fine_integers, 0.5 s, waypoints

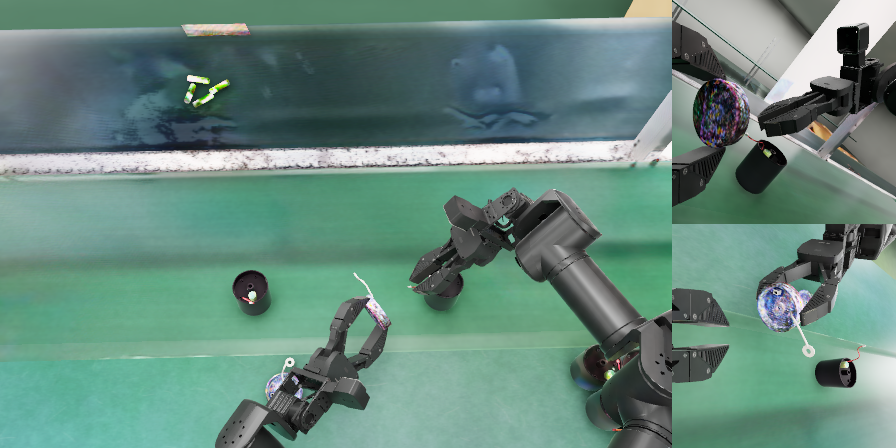R 508 -153 138, -26 63 -73, 97 15 -21, 21. L 453 -58 133, 82 -56 -12, -44 -46 -77, 74. Camera 59 23 1210, 48 -1 -88, -3 -100 0
50833,-15315,13795,-16522,-17822,-4050,2079,45324,-5799,13327,-16306,15102,-19431,7429

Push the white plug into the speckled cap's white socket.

51653,-16598,13171,-16539,-18556,-4407,1964,46393,-5840,12852,-16561,15938,-19062,5968
